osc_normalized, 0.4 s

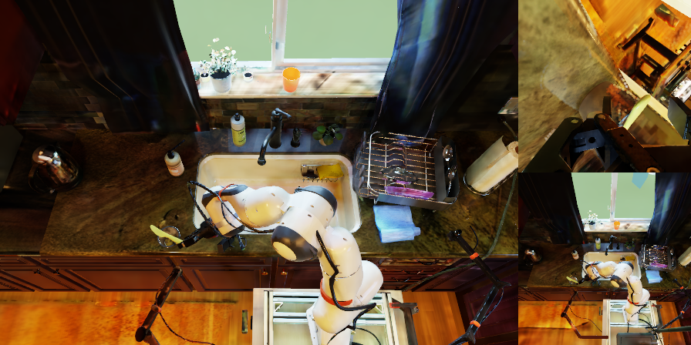R 230 582 67, -27 81 -52, -68 23 70, 58. Camera -236 257 1456, 50 2 -87, 4 -100 -1

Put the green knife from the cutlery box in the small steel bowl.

[0.091, -0.252, 0.391, -0.006, 0.003, 0.002, -0.55]
